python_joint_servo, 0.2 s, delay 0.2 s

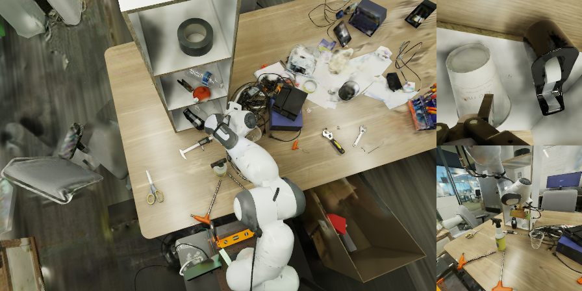R joints -20 35 19 -108 43 160 -64, 719 -1 158, 41 34 -84, -38 91 19, 80. Camera 239 118 1427, 26 -8 -96, -25 -97 2
arm.servo_j([-0.345, 0.608, 0.330, -1.885, 0.757, 2.794, -1.125])
arm.gripper.move(0.080)

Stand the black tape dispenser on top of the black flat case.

arm.servo_j([-0.355, 0.632, 0.378, -1.877, 0.777, 2.851, -1.212])
